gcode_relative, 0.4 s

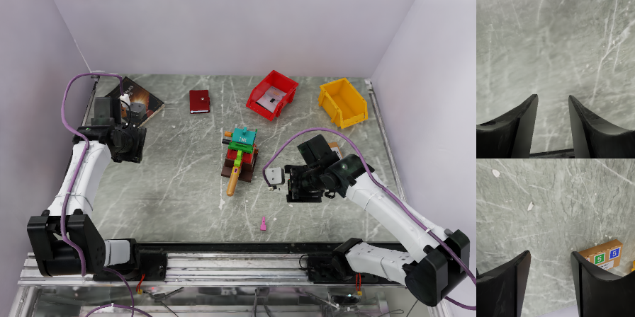R 203 -186 132, 27 31 -91, 95 4 30, 49. L 294 310 152, 53 -8 -84, -20 -98 -3, 37. Camera -200 28 953, 52 -3 -85, 0 -100 3

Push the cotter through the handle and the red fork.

T1 G91 G1 X-21.3 Y22.9 Z-7.1 A-5.7 B0.3 C15.2 S48.9
T2 G91 G1 X-0.3 Y-1.0 Z0.3 A-0.2 B0.0 C0.2 S38.3
